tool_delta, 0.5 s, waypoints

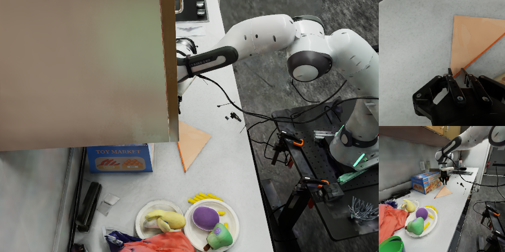R -46 1016 886, 21 96 -16, -46 -5 -89, 27. Camera 1064, 1 78 63, 100 -1 0

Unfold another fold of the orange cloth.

R486498528493500497500
